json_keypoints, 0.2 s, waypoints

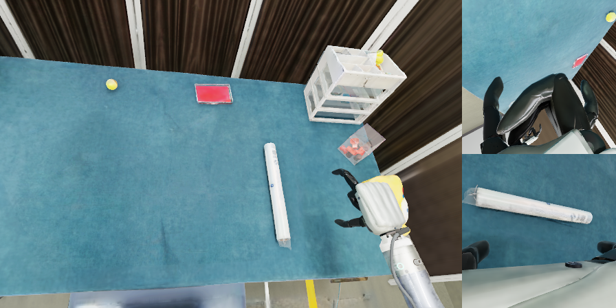R 336 -400 192, 34 45 -82, 89 12 44, 105, tips -12 74 135, -17 163 135, -23 80 86, -37 79 74, -49 78 59. L 334 365 189, 41 -64 -65, 88 7 47, 102, tips 32 70 133, 40 159 134, 40 80 83, 47 80 63, 64 78 55. Camera 134 -27 753, 47 -18 -86, -3 -98 19
{"right": {"points": [294.8, -454.2, 290.6, 280.6, -408.0, 164.2, 391.8, -392.5, 219.2], "thumb": [-11.9, 74.1, 135.2], "index": [-16.9, 162.9, 135.3], "middle": [-22.8, 80.4, 85.7], "ring": [-37.3, 78.7, 74.5], "little": [-48.8, 78.2, 59.4]}, "left": {"points": [285.5, 441.7, 267.3, 387.7, 369.3, 218.0, 280.6, 360.3, 160.3], "thumb": [31.5, 70.3, 133.4], "index": [39.8, 158.7, 133.9], "middle": [40.0, 80.0, 82.6], "ring": [47.4, 79.6, 62.6], "little": [64.2, 77.9, 55.5]}}

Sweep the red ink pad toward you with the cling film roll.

{"right": {"points": [293.5, -449.2, 289.4, 280.7, -408.6, 161.2, 389.5, -387.6, 217.1]}, "left": {"points": [286.1, 436.3, 268.1, 387.4, 363.7, 217.3, 281.1, 359.5, 157.7]}}
